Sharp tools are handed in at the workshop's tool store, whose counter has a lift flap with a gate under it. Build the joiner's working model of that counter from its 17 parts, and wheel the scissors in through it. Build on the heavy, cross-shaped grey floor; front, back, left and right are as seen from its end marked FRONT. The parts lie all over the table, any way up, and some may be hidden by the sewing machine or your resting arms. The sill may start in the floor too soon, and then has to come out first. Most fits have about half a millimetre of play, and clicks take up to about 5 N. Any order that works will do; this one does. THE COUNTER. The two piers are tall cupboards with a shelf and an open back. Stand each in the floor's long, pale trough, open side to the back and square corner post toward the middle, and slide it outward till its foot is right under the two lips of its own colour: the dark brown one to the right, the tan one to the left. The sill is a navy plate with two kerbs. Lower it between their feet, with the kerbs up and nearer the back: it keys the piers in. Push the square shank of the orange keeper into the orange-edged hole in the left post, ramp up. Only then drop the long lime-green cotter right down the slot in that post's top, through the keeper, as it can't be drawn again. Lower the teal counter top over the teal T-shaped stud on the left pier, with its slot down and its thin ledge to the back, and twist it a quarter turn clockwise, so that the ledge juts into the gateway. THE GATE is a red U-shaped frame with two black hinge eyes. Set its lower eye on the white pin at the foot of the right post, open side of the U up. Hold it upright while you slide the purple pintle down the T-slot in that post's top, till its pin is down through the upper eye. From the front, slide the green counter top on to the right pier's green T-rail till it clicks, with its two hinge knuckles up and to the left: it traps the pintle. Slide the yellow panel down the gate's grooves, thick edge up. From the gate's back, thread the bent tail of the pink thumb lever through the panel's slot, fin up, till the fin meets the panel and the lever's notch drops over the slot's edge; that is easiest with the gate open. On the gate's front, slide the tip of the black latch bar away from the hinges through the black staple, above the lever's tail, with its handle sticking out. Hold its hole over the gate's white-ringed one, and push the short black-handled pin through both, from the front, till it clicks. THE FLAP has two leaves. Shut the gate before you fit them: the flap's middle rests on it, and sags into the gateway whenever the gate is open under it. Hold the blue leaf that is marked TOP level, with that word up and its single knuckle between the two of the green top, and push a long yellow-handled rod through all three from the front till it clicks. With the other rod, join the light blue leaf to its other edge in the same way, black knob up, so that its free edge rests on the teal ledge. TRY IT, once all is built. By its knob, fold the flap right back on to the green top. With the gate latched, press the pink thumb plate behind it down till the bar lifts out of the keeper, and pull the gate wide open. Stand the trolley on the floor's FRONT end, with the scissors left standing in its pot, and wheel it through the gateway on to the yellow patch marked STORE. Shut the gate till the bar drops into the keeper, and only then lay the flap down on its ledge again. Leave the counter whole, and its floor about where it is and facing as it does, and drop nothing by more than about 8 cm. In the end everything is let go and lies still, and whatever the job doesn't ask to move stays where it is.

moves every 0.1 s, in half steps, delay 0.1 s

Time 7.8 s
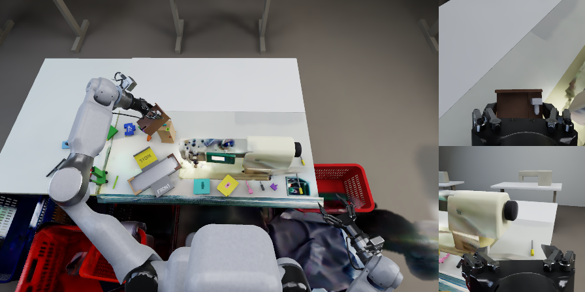C564 R612744311466529589593500536088e582749177 L429731407543587526562492422071e389670297

L551488511497494506490
L549490512497492506490e565422512
L545492510495492508490
L545494512497490510490
L549502514497488510490e589436514
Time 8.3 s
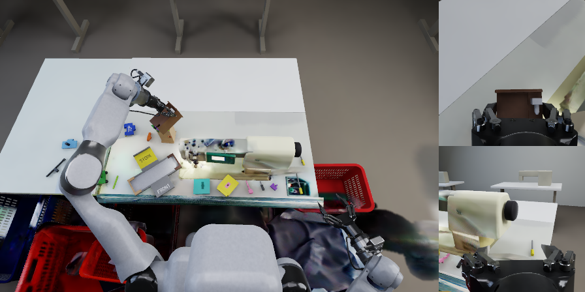C564 R612744311466529589593500536088e582749177 L444731410539589524567491427071e404654301

L551510513497488510490e599442515
L541530510497486514490
L533542509497484514490
L526560504495480514490
L514574501495478516490e591490516
